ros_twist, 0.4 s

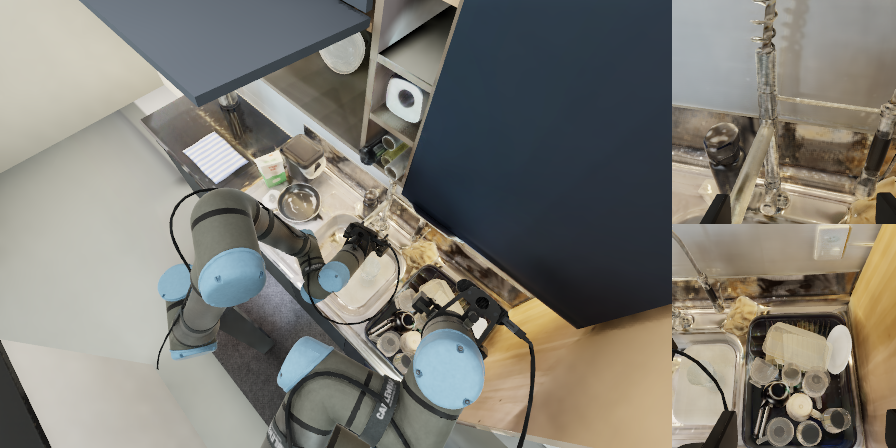R 373 -321 639, 51 1 -86, -1 -100 -1, 88. L 559 3 329, 86 18 -48, 22 -98 2, 87. Camera 114 -256 1300, 33 33 -88, 71 -70 0

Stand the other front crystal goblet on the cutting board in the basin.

right_twist: {linear: {x: 0.000, y: 0.000, z: 0.000}, angular: {x: 0.00, y: 0.00, z: 0.00}}
right_gripper: {position: 0.088}
left_twist: {linear: {x: -0.061, y: 0.148, z: 0.297}, angular: {x: 0.00, y: 0.00, z: 0.00}}
left_gripper: {position: 0.087}
